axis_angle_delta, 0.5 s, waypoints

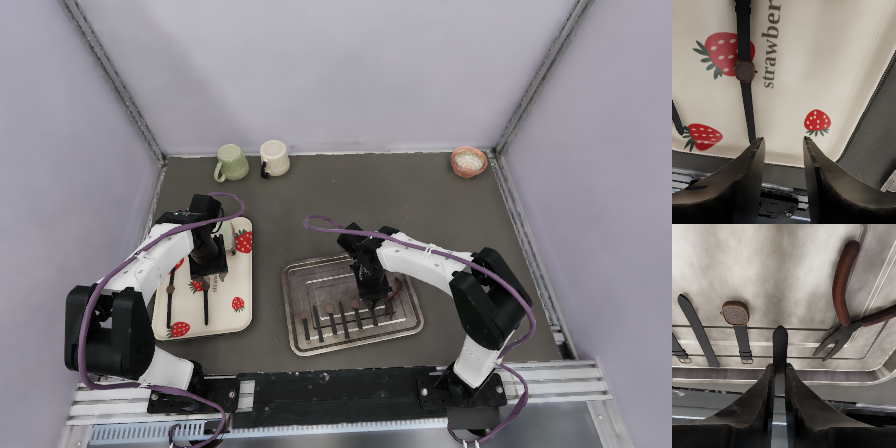R 204 -109 48, 1 1 -100, 19 -98 0, 9. L 262 285 89, 15 11 -98, 24 -97 -7, 31. Camera -105 -2 918, 53 -2 -85, -2 -100 1

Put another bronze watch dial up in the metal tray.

right position: 0.0 0.6 -1.8; rotation: 0.64 -0.54 0.54 1.1; gripper: 0.0
left position: 0.8 4.8 -4.8; rotation: -0.38 0.76 -0.53 14.2; gripper: 3.2
